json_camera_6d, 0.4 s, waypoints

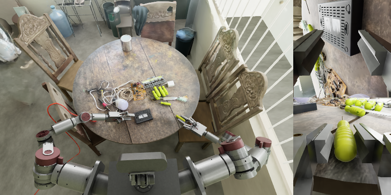R 271 166 1362, -76 -47 44, 64 -67 38, 27. L -117 151 1325, 81 7 59, -52 57 64, 44. Camera 1276, -1 -51 -86
{"right": {"position": [0.271, 0.166, 1.362], "rotation": [-0.117, -0.576, -0.809, 0.637, -0.669, 0.384], "gripper": 0.027}, "left": {"position": [-0.117, 0.151, 1.325], "rotation": [0.290, 0.821, -0.493, -0.517, 0.567, 0.641], "gripper": 0.044}}

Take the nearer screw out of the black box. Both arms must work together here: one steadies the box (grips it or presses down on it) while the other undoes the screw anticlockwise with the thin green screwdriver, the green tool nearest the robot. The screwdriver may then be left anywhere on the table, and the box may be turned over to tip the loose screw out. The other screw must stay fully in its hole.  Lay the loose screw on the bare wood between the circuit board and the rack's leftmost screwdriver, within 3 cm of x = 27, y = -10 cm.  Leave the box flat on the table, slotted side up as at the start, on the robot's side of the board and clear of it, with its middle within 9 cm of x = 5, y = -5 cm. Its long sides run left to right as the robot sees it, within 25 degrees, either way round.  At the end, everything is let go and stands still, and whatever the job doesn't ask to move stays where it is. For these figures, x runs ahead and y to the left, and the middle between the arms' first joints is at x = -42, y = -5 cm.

{"right": {"position": [0.271, 0.166, 1.361], "rotation": [-0.117, -0.577, -0.808, 0.635, -0.669, 0.386], "gripper": 0.026}, "left": {"position": [-0.123, 0.139, 1.306], "rotation": [0.286, 0.824, -0.489, -0.521, 0.562, 0.642], "gripper": 0.044}}
